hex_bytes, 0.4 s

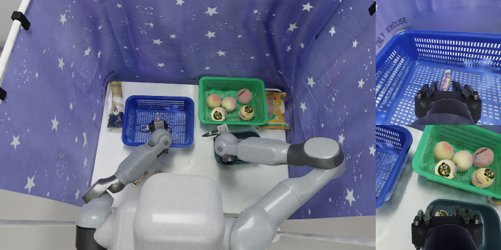R 183 1299 407, 6 91 40, 96 -17 23, 49. L -158 1386 527, -19 75 64, 98 8 19, 38. Camera 1416, 1 94 34, 100 -1 0

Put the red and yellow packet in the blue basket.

80080080080080080076B7FF81B7FB7EB7FF7F586E
